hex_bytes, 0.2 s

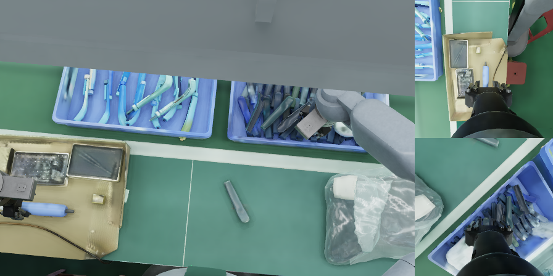R 286 1116 390, 0 99 11, -66 -8 74, 35. L -443 1028 161, -4 100 0, -8 0 -100, 48. Camera 1154, 0 95 31, 100 0 0

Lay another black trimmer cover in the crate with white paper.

7F480D7E77F58048059FE800800800800800800866
